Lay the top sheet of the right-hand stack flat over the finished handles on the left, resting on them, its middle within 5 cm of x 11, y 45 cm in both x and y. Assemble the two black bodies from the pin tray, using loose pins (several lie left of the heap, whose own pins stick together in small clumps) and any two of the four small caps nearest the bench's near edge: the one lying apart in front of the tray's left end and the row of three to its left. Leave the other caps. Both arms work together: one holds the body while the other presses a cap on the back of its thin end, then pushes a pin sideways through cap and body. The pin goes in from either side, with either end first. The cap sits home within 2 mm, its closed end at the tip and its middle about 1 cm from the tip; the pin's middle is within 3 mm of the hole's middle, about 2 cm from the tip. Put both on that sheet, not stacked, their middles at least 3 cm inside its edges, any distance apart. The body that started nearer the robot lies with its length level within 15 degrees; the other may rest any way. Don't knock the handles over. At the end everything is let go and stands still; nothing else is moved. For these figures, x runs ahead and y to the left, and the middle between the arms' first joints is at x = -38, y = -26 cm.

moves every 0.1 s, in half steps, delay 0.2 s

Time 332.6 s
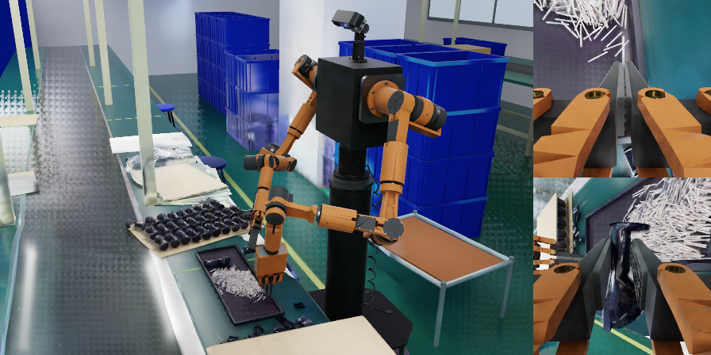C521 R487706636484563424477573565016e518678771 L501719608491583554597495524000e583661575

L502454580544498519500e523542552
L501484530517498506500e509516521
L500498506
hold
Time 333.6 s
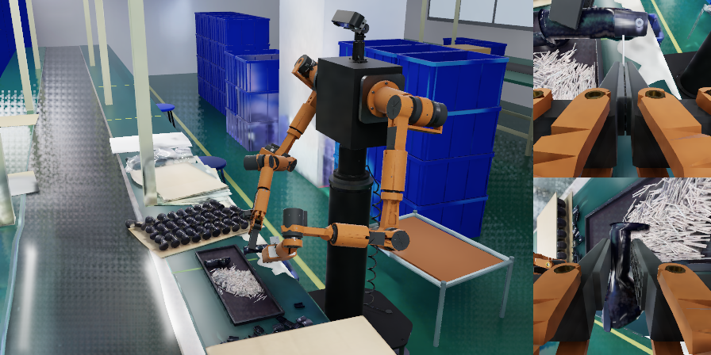C521 R487706636484563424477573565016e518678771 L501711629481557580597501522000e589672588

L496514509e500504506
L499504502
hold
hold
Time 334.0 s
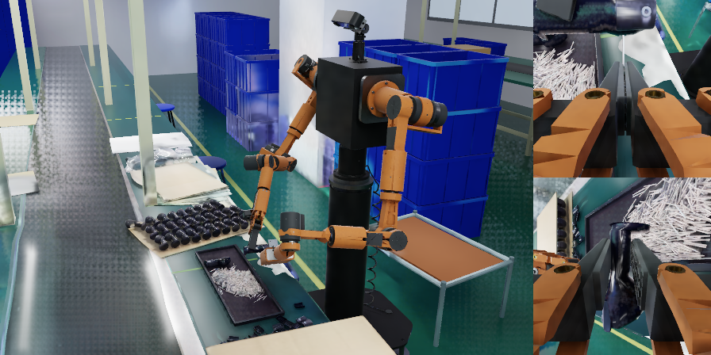C521 R487706636484563424477573565016e518678771 L500714631482557580598502521000e588673589

hold
L500498500e503502503
L503500499e504504506
L504500500500498500500e506506507
Le505504504
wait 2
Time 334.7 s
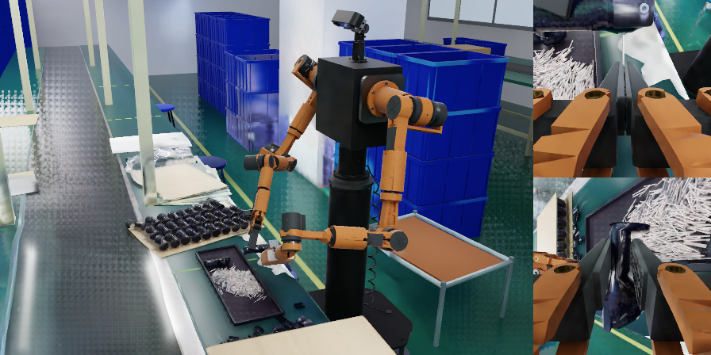C521 R487706636484563424477573565016e518678771 L501715631481557580597501522000e588673590

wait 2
L499496502e501502503
L496490509499498502500e501506509
L496488511e502506511
L498494506e500502506
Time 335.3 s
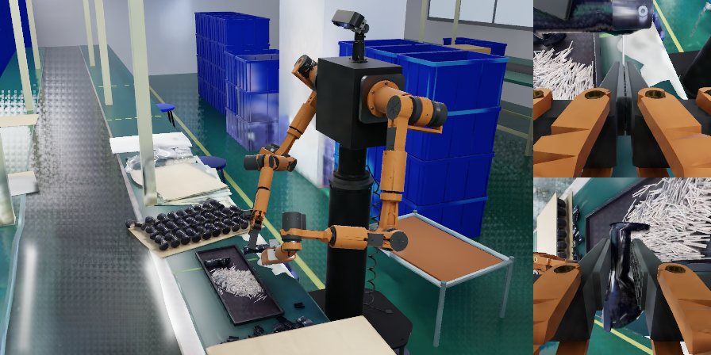C521 R487706636484563424477573565016e518678771 L500713632480557579597502523000e589674590

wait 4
L499498502e497500501
L497492507500504500500e489498500
L495490507e487496501
L497494503e493498502
